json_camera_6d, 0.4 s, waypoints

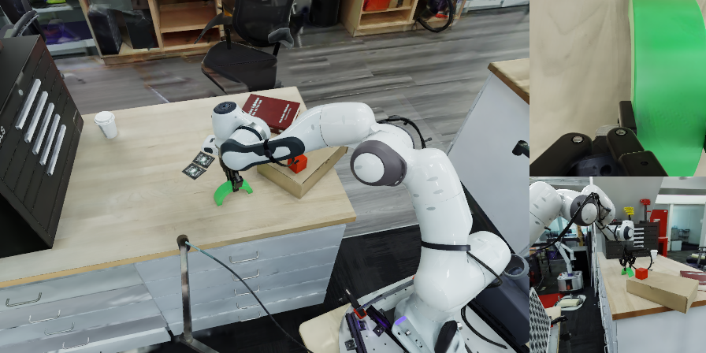R -115 30 1296, 0 67 74, 48 65 -59, 41. Camera 1057, 0 -66 -75
{"arm": {"position": [-0.115, 0.030, 1.296], "rotation": [0.878, -0.358, 0.317, 0.479, 0.652, -0.588], "gripper": 0.041}}

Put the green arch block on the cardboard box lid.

{"arm": {"position": [-0.118, 0.030, 1.301], "rotation": [0.882, -0.355, 0.310, 0.471, 0.663, -0.582], "gripper": 0.001}}
